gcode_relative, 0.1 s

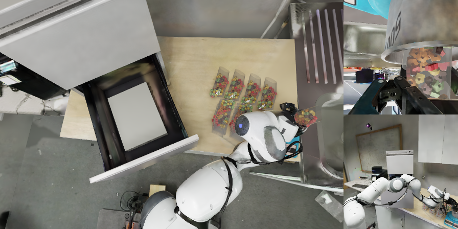R 627 -653 131, 19 -84 -51, 98 18 6, 61. Camera 438 -208 952, 24 12 -96, 3 -99 -11

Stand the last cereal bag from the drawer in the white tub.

G91 G1 X-0.7 Y-1.6 Z-1.8 A0.0 B0.0 C0.0 S60.7
